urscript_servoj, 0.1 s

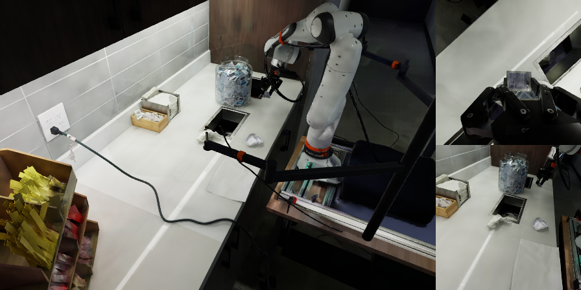R joints -8 -4 -38 -139 22 134 -25, 372 -302 103, 20 22 -95, 56 77 29, 54. Camera -102 1189 928, 37 -70 -62, -88 -48 2
servoj([-0.1332, -0.0669, -0.6640, -2.4237, 0.3774, 2.3430, -0.4387])
rq_move(97)

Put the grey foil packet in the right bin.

servoj([-0.1635, 0.1024, -0.6926, -2.2595, 0.4559, 2.2922, -0.6108])
rq_move(213)
